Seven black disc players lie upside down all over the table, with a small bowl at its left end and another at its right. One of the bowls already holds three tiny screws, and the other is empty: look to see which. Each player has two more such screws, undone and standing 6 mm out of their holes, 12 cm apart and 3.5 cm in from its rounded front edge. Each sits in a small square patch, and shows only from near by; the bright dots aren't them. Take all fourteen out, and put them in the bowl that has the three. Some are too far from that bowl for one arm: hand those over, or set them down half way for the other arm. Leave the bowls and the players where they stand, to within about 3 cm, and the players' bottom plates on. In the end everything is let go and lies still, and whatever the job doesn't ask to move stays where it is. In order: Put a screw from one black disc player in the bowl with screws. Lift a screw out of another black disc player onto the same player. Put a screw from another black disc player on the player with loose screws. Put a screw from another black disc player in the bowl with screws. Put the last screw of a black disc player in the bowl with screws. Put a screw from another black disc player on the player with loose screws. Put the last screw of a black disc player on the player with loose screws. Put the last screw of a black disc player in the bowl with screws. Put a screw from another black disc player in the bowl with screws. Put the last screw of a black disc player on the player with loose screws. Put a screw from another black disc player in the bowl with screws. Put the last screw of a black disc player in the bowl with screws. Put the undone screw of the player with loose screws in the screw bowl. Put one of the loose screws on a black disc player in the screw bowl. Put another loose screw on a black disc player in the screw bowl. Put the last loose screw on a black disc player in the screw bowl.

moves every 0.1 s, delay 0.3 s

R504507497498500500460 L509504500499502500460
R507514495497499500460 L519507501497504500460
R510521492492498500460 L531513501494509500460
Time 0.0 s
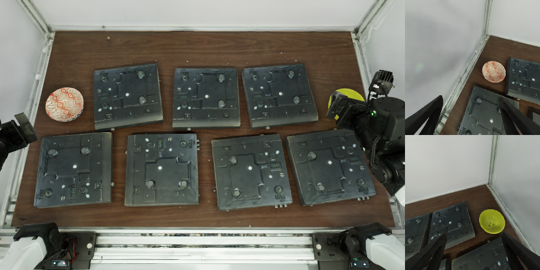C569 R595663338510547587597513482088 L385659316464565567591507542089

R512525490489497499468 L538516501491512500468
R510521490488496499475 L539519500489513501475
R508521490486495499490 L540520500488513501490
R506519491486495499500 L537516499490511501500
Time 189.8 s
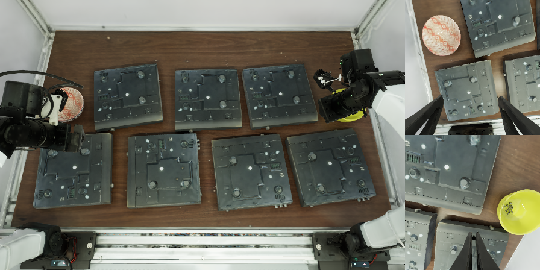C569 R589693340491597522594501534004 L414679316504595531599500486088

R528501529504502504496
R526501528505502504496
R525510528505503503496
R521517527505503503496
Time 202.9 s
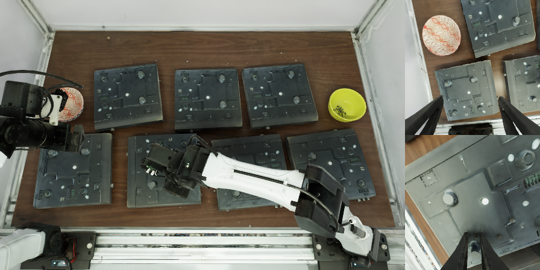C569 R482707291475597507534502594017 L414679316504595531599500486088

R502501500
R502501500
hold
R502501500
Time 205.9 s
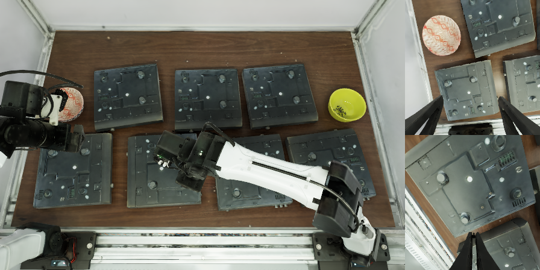C569 R495697294482598505539502592004 L414679316504595531599500486088

R527491523504509506496
R526491523504509506496
R528491525504509506496
R529491525504508506496
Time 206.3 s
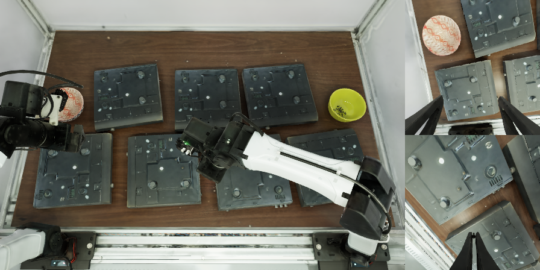C569 R508695299483598507548502588004 L414679316504595531599500486088

R527492523504508505496
R528492523504507505496
R528492523504507505496
R528493522503506505496
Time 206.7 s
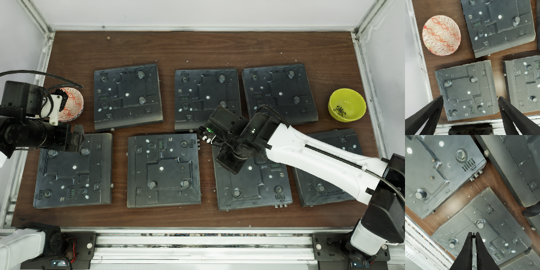C569 R520695306483598510557502582004 L414679316504595531599500486088

R529493523503506504496
R530494524503506504496
R528495521503506504496
R530495521503506504496
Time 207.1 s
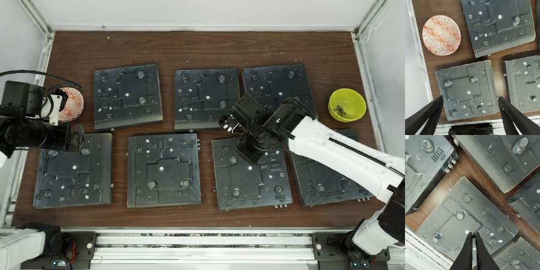C569 R532694312484598512565501576004 L414679316504595531599500486088

R530495522503506504496
R528494522504505504496
R530495523504505504496
R530496522503505504496
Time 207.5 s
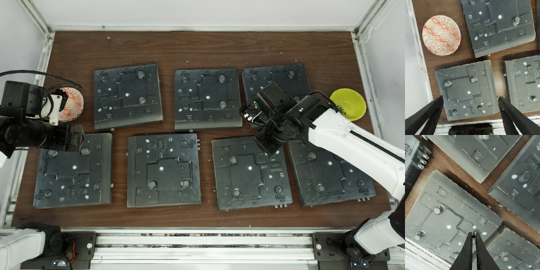C569 R545694318485598514572501569004 L414679316504595531599500486088

R529495522503505504496
R530496523503505503496
R531496522503505503496
R530496521503504503496
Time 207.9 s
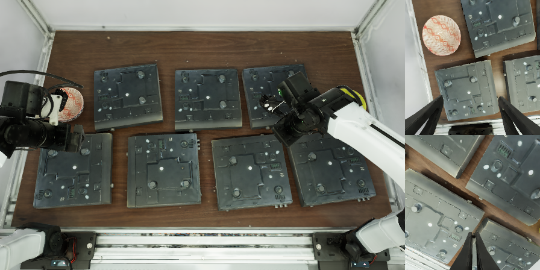C569 R557694324486598516579501562004 L414679316504595531599500486088

R531496521503505503496
R532496522503505503496
R530497521503505502496
R531497523503505502496
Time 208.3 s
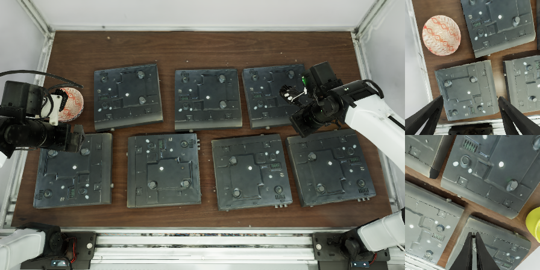C569 R569693330487598517584501554004 L414679316504595531599500486088

R531497525503505502496
R530497527503505502496
R532498529502505502496
R533501528501505502496
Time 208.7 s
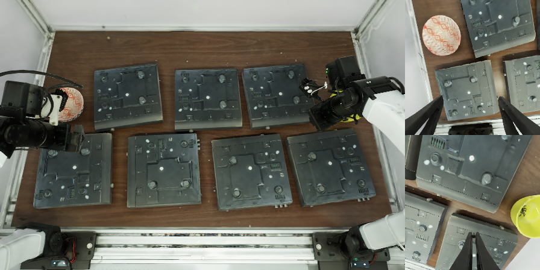C569 R581693334489598519589501546004 L414679316504595531599500486088

R531501526501505502496
R533503525501505502496
R533503525501505502496
R532504525501505502496
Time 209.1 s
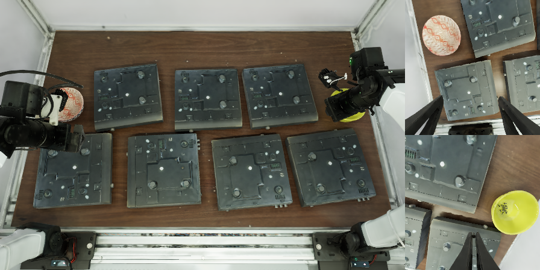C569 R594692341490597522593501538004 L414679316504595531599500486088

R531513524501505502496
R527521522501505502496
R523525522501505502496
R515518522503503501496
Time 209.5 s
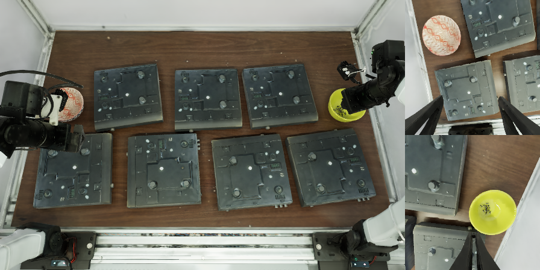C569 R606693346492597522596501529004 L414679316504595531599500486088

R508517521504503501496
R503516519505504501496
R502518518505505501496
R502522514503505501496
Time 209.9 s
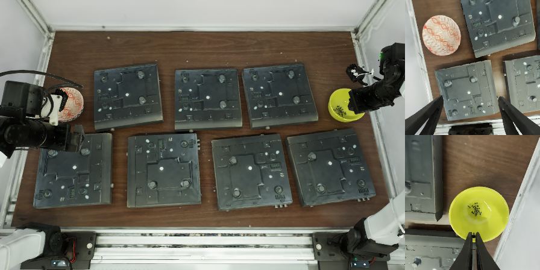C569 R613700348493598519597502523004 L414679316504595531599500486088

R502523511502505501496
R502520510502505501496
R502518510502505501496
R502517509502505501496
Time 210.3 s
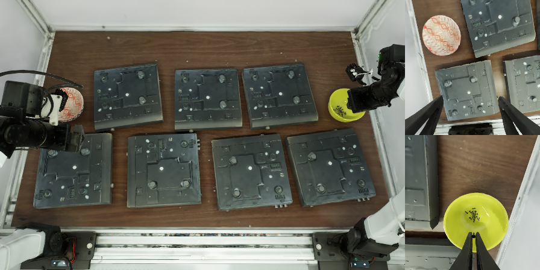C569 R614703351494597522598502521004 L414679316504595531599500486088

R502518509502505500496
R501518508501504500496
R501514508501503500496
R501511508
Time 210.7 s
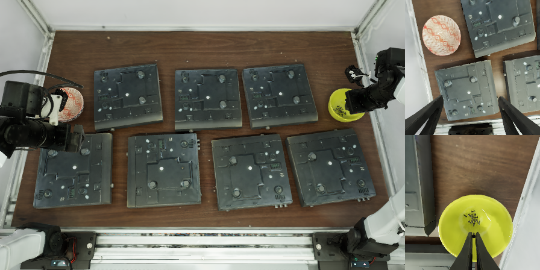C569 R614706351494597523598502518004 L414679316504595531599500486088

R501509507
R500509507
R500509506
R500508505
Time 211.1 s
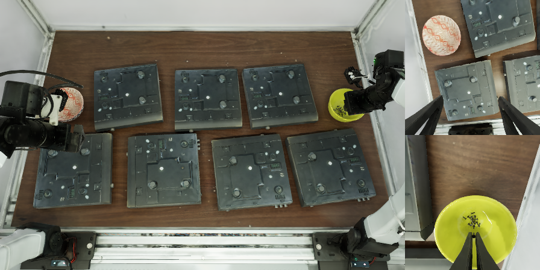C569 R614708351494597524599502516004 L414679316504595531599500486088

R500505504
R500502503
hold
hold
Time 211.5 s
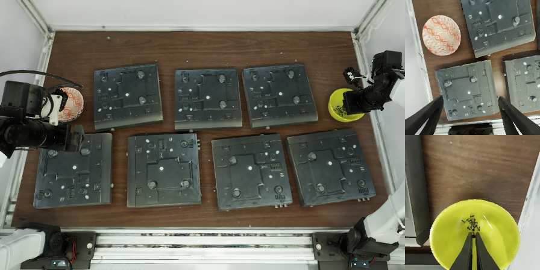C569 R614710352494597524599503515004 L414679316504595531599500486088

hold
hold
R500499500500500500514
R500499499500500500514
